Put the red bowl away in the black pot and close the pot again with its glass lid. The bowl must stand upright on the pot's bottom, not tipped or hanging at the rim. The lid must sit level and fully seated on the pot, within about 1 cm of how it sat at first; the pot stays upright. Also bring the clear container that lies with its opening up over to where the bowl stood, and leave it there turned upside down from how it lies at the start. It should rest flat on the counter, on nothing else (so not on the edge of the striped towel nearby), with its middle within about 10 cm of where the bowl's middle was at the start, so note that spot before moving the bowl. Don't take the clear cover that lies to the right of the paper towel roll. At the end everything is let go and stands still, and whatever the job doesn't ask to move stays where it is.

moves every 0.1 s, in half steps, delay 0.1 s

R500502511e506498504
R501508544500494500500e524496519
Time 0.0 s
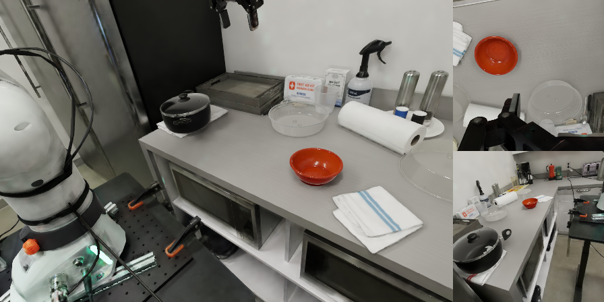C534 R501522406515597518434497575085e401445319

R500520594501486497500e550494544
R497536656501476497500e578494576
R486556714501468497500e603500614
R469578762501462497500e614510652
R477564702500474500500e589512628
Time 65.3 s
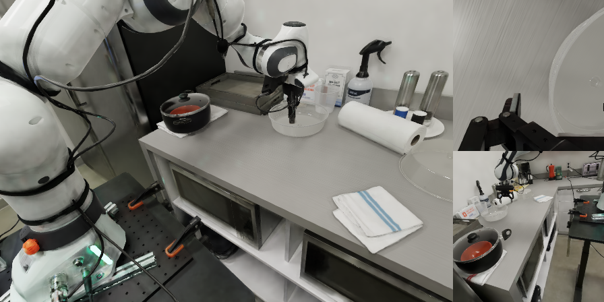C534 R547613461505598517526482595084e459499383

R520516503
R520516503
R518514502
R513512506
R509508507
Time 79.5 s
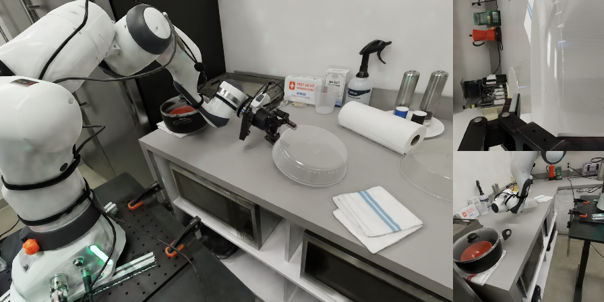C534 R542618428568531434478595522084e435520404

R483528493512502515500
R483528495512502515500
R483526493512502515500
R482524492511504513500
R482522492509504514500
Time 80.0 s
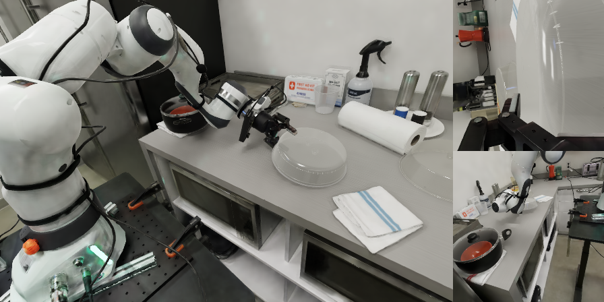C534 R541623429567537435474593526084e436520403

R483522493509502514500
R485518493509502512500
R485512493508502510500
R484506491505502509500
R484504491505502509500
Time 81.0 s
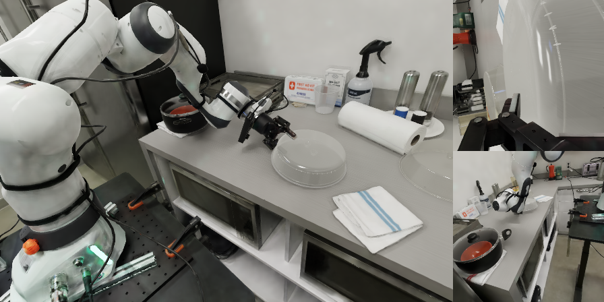C534 R540626428564544437470590531084e437518402

R495498498
hold
hold
hold
hold
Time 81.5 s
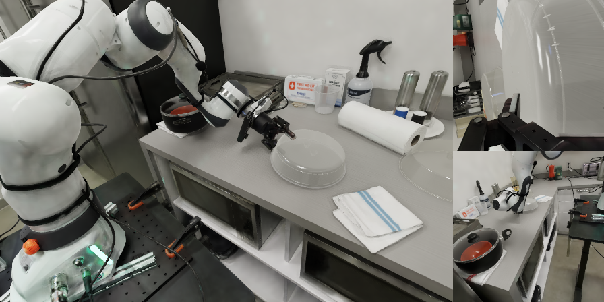C534 R538625427563545436468590531084e437516402

R503500503
R504500501
R504500501
R504500501
R504500501
R492500513
R480502526502500499500
R469502537503500501500
R462502543503500503500
R459502545503502503500
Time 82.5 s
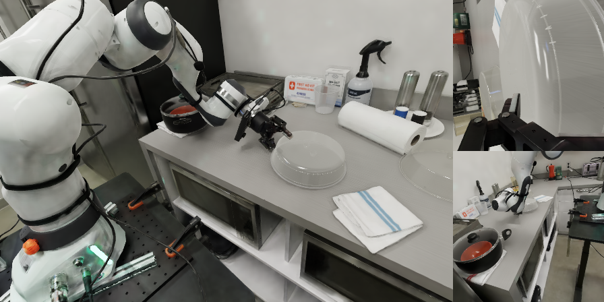C534 R535626431563546438467589532084e435516403

R458500543503502503500
R460496542504502505500
R458492543505502507500
R464468534509504512500
R469442526512504515500
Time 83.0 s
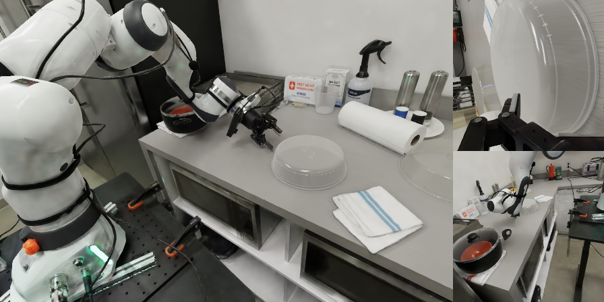C534 R528626440562550440464586535084e433514404

R476418517515504518500
R477406508518504521500
R475404501519504523500
R474408499521502524500
R476440494516502520500
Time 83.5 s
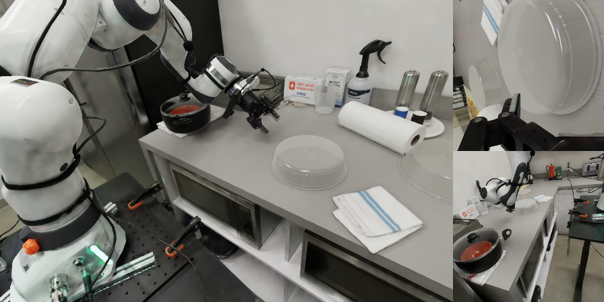C534 R526609445557561444457580543084e432502401

R479468489512502515500
R481494488506500511500
R484510491505500507500
R489512493
R492508496
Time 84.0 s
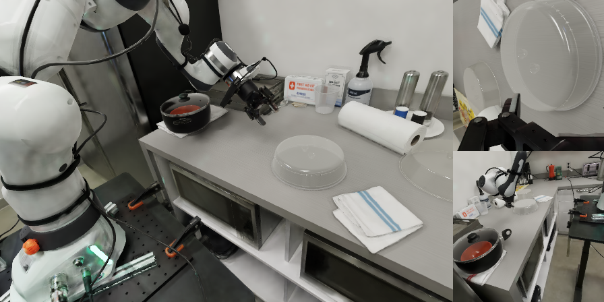C534 R524605444553565447453576546084e433493397

R497502497
hold
R502494499
R500496500
hold
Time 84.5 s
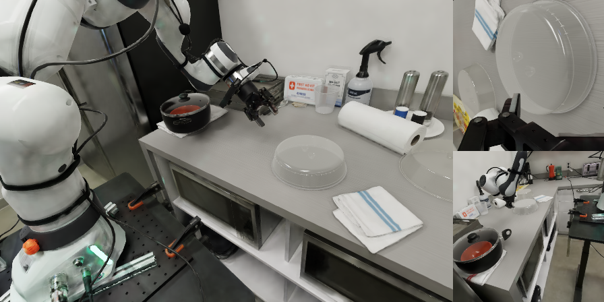C534 R523605443552568447452574548084e433492397

hold
hold
R504500501
R504500501
R504500501
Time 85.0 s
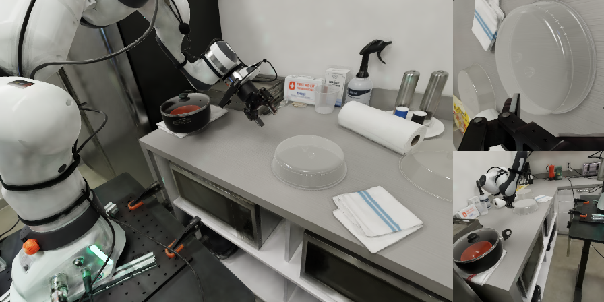C534 R523605443552567447452574548084e433492396

hold
hold
hold
hold
hold
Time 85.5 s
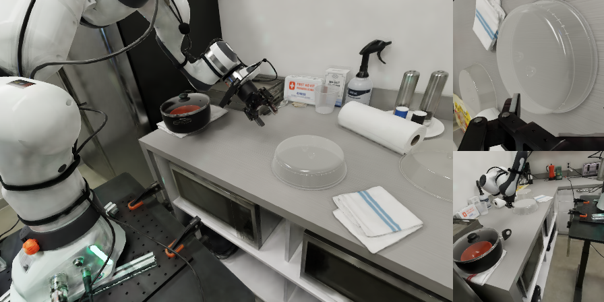C534 R523605443552567447453574548084e433492396

hold
hold
hold
hold
hold
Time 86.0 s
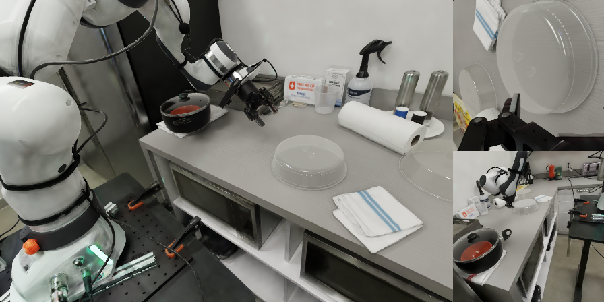C534 R523605443552567447453574548084e433492396

hold
hold
hold
hold
hold
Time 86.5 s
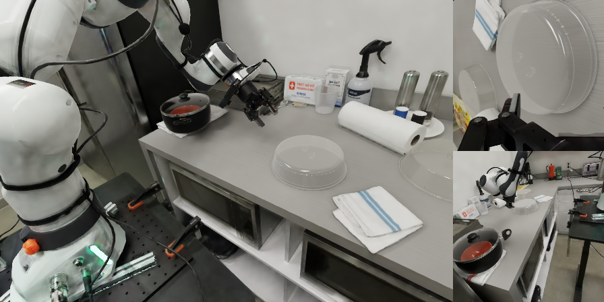C534 R523605443552567447453574547084e433492396

done
